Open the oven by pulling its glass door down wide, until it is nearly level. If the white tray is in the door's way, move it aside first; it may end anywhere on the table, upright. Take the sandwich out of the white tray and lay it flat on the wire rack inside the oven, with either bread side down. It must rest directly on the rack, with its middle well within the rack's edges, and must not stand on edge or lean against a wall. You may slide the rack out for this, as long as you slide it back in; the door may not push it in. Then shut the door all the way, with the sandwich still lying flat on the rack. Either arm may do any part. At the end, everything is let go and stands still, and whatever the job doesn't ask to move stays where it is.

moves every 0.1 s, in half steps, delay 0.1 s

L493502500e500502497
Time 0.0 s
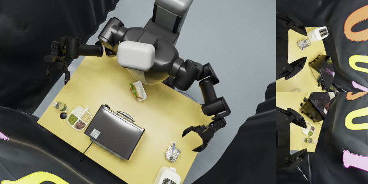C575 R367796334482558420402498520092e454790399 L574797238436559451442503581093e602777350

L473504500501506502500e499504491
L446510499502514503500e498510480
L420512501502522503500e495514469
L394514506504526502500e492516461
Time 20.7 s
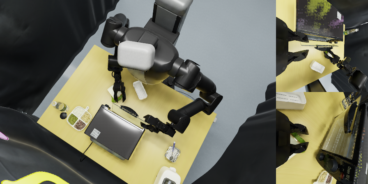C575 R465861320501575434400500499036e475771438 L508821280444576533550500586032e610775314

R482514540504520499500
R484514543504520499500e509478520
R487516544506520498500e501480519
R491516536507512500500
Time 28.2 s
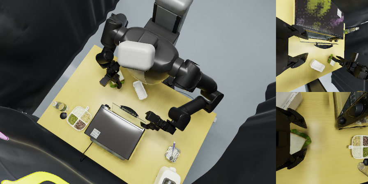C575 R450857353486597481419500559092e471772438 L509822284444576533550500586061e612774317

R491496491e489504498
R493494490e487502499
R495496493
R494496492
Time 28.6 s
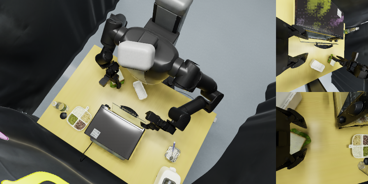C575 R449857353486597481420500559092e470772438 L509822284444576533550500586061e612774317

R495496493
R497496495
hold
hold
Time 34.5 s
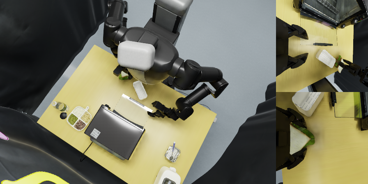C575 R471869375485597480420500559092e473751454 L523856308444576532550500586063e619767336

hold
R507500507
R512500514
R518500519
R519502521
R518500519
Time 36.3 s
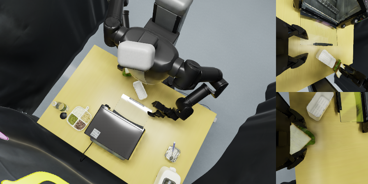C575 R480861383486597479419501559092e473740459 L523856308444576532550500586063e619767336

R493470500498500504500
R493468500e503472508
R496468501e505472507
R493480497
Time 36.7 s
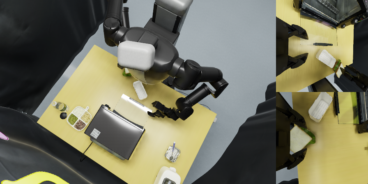C575 R479855384485596478419501559092e473735460 L523856308444576532550500586063e619767336

R493494497
R492498499
R493498497
R493498497
R493498497
R493500497
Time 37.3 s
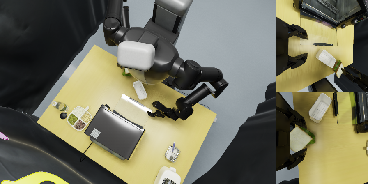C575 R479855384485596478419500559092e473734460 L523856308444576532550500586063e619767336

R496500498
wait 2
R500496510494502495493
R498492521489504488493
R502494540491502484494
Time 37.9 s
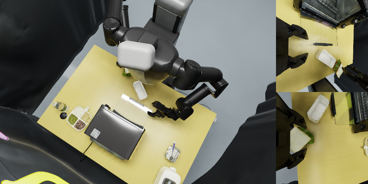C575 R478853384488596473421507560088e471730461 L523856308444576532550500586063e619767336

R502496538491500484500
R502496538491500484492
R502494538490502485492
R501494539491502484494
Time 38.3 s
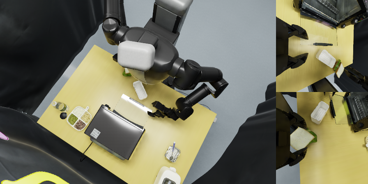C575 R478852389498593465423521560081e465721462 L523856308444576532550500586063e619767336

R503496539491502484500
R500496534490502485492
R503498539490502483493
R501498539489502481494
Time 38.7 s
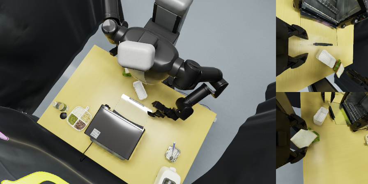C575 R479850395508590456428536559073e461715462 L523856308444576532550500586063e619767336

R500500532492502486500
R499502530491502487500
R502502528486502480500
R502506533489502481500
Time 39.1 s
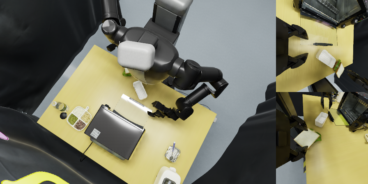C575 R480850400519583448435550557071e459714462 L523856308444576532550500586063e619767336

R499508530486502480500
R502510528481504477500
R500514524487502482500
R502516520487502482500
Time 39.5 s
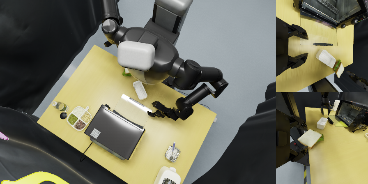C575 R480851405529574439444565552071e457719462 L523856308444576532550500586063e619767336

R506516518480504475500
R501518519488502484500
R500522514490502485500
R507516510483502480500
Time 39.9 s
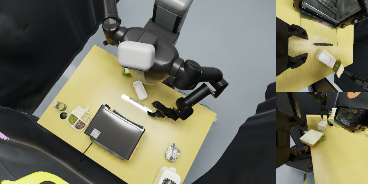C575 R481853408538561430455578544071e457728461 L523856308444576532550500586063e619767336

R504522512486504483500
R503522508488504484500
R505520507488502484500
R501518504488502486500
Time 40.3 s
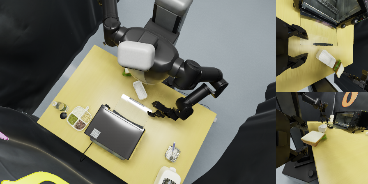C575 R482857410543548424466587536071e458738459 L523856308444576532550500586063e619767336

R502516503491502487500
R502512503494502492500
R501512502494502492500
R505510504493502490500
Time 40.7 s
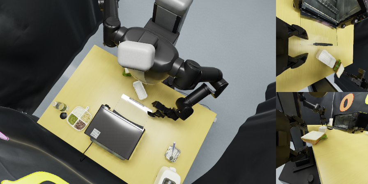C575 R482859410546541421473591531071e459747456 L523856308444576532550500586063e619767336

R503512505494502492500
R503510505494502492500
R505510504494500492500
R504510502494500492500
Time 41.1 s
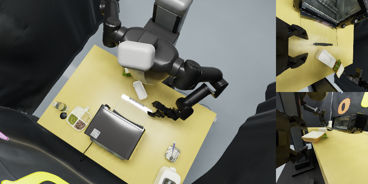C575 R483861411547534419478594527071e460754452 L523856308444576532550500586063e619767336

R504510502494502492500
R504508502495502493500
R504508502495500493500
R502506503494500492500
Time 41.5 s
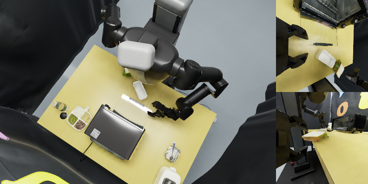C575 R483862412548529417483596523071e460760448 L523856308444576532550500586063e619767336

R502508503494502492500
R502510503494502492500
R502510503494502492500
R500508500497500495500
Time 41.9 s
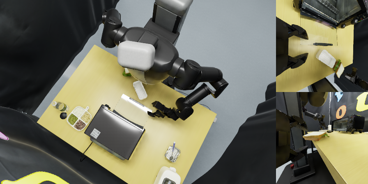C575 R484863413549522415489598519071e461767443 L523856308444576532550500586063e619767336

R502506499
hold
hold
hold
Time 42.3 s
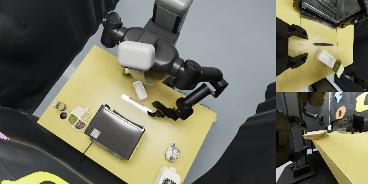C575 R483864413549521416490598519071e461770440 L523856308444576532550500586063e620766337

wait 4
R506498491 L503490500501490504491
R512498482 L505478504500478510491
R514498478 L507478503499472513484
R512500479 L510486503500470514488
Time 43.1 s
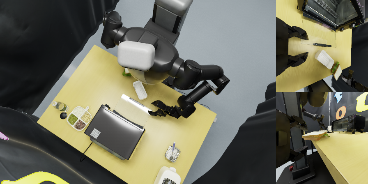C575 R486864409549521416490598518071e462768442 L524854309436573525539503592052e621763343

R508500484 L507492500501476509493
R508500484 L511500502501476509489
R511500480 L508496497499470513491
R508498484 L513502501501478509493
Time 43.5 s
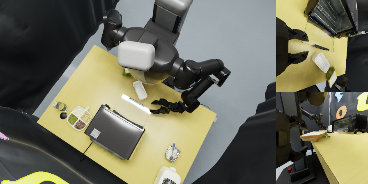C575 R489864405549521416490598518071e463767443 L525853309427567512520505598039e620759352

R508498484 L510502500501478509489
R511500480 L508504494499470513491
R507500485 L511506502501478509494
R504500492 L508504501501488504500
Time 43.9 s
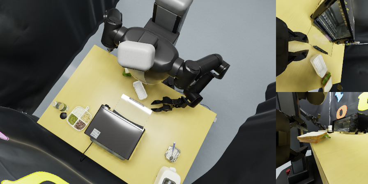C575 R491864402549521416490598518071e463766444 L527854310421562501505504600029e619757359

R504500495 L503498493498492504500
R502494499500502500491 L505500497500484507492
R498490504500502500491 L507502495500476510492
R496488505500500500486 L512506499501472512487e496490515
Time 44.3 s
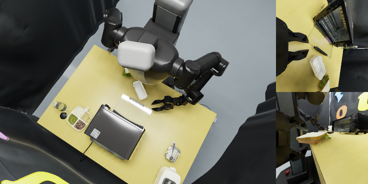C575 R492863401549520415490598518065e463764445 L528854309419558492493505600024e617756363

R493486505501500502490 L510504500501472512491e500492507
R492486506501500502486 L512506506503474510489
R496486508502500499490 L510504503501474512492
R493492505500500500491 L506504501501482509495
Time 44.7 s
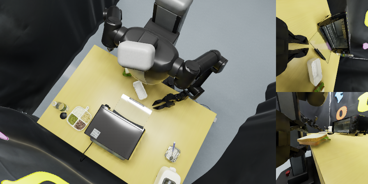C575 R491860402549520415490598518050e463762447 L530855309417551475474503596010e616755365

R495494503501500502495 L503504500501490504500e512500486
R497498502501500502460 L500502493500484507500e511502485
R497500502500500500460 L502504499500478510500
R496500501500500500463 L490510497500484507491
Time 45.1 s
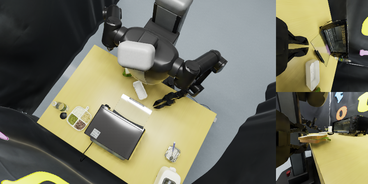C575 R491859403549521415490598518028e463760448 L532856309419547466462501592008e615756365

R497500500500500500472 L479512491501494504491e498520484
R498500501500500500472 L473510480e505520472
R498500501500500500472 L472512485498498501500
L474510484
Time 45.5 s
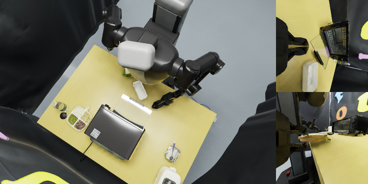C575 R491859402549521415490598518028e463760448 L528859307419546463459501591000e614760363

L479506488e500514483
R498490501 L480506485e504516475
R498478501 L476510487
R501480502 L479506488
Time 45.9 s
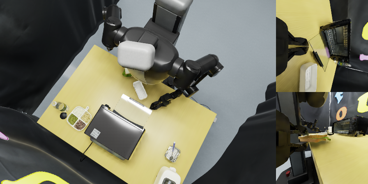C575 R490857402549520415490598518028e462759449 L524861306419546463459500591000e613762361

R503478500 L489500488
R500474497503502500490 L493494490
R499472498 L495492489e508502484
R502478499 L495492489e510502483
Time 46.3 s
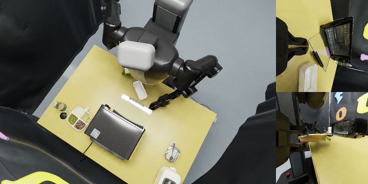C575 R490852402548521415490598519028e461753453 L523862306420547463458500591000e613763360

R498482494500502500490 L496492491
R496478488500504500490 L495492489
R498474487500504500490 L495494489
R498474487501504502490 L496494491
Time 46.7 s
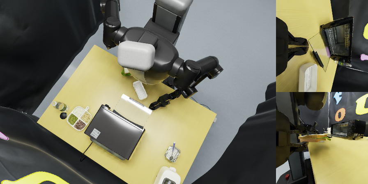C575 R490848400547521414490598519028e461748455 L523862306419547463459500591000e613763359

R498476487503504500490 L496492491
R496476488 L496492491
R497478490500504500490 L496492491
R496480488 L496492491
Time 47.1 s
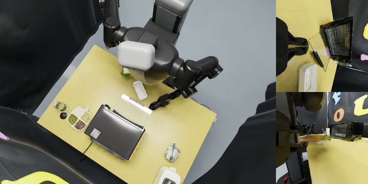C575 R489843397544522413490598520028e460743457 L523862306419547463459500591000e614763358

R499482488503504500490 L496492491e507502485
R497482490 L496492491e507502485
R500482493500504500490 L496494491
R499486491 L496494491
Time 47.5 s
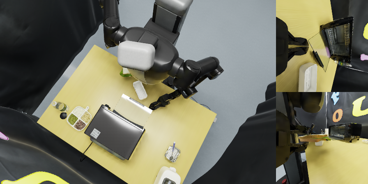C575 R488840395542523412490597521028e460739459 L523862306419547463459500591000e614763358

R499490491 L496494491
R497490492500502500490 L496494491
R498490494503502500490 L496494491
R499490496 L496494491
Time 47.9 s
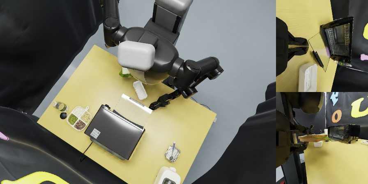C575 R488838393541523412490597521028e460737459 L523862306419547463459500591000e614763358

R499490496 L496494491
R499494496500502500490 L496494491
R499494496 L496494491
R500494497 L496494491
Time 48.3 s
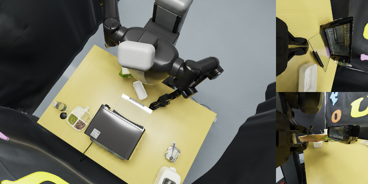C575 R488836392540523412491597522028e459735460 L523862306419547463459500591000e614763358

R499494496 L496494491
R498494497501502502490 L496494491
R498494497 L496494491
R499494496500502500490 L496494491
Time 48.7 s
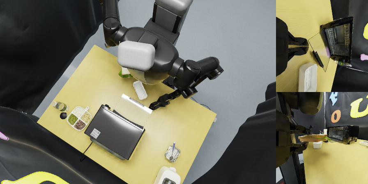C575 R488835391540524411490597522028e459734460 L523862306419547463459500591000e614763358

R499494496 L496494491
R499496496 L496494491
R498496497502502499490 L496494491
R498494497 L496494491
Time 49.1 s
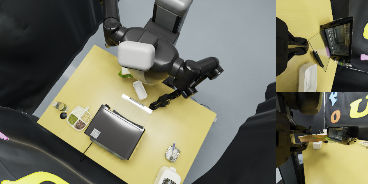C575 R487834390539524411491597522028e459733460 L523862306419547463459500591000e614763358

L496494491
L496494491
L496494491
L496494491
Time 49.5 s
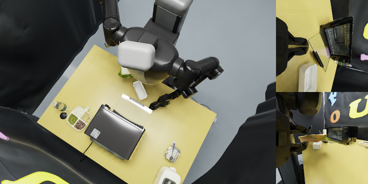C575 R487833390538524411491597522028e459733460 L523862306419547463459500591000e614763358

L496494491
L496494491
L496494491
L496494491
L496494491
L496494491
L496494491
L496494491
L496494491
R500502490500502503490e504504499 L496494491
R503508466498504504490e505516497 L496494491
R507514431493508505490e504534492 L496494491
R509516395490512507490e502552486 L496494491
R510514368489516508490e502564479 L496494491
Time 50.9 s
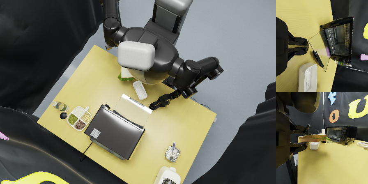C575 R487837378532524408488597521028e460738459 L523862306419547463459500591000e614763358

R508508349487518506490e500574473 L496494491
R509500339488520504490e497580465 L496494491
R508490335490522503490e493584459 L496494491
R510482338492520499490e488582452 L496494491
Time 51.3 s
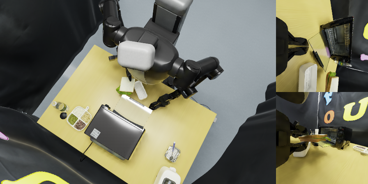C575 R487839347516520403485597518028e459753452 L523862306419547463459500591000e614763358

R514476350495518493490e483578446 L496494491
R513474366500518493490e480572441 L496494491
R519474386503514490490e477566440 L496494491
R523478405505510489490e474558440 L496494491
